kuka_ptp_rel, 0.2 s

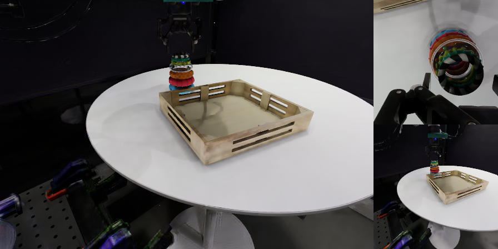R joints 6 22 14 -100 -6 122 -37, 616 204 141, 0 0 -100, -87 50 0, 82. Camera 177 -329 267, 56 64 -52, 75 -66 -1

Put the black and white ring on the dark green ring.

PTP_REL {A1 -0.02, A2 -1.54, A3 0.17, A4 2.35, A5 0.53, A6 -3.82, A7 -0.31}
GRIP(82.5)
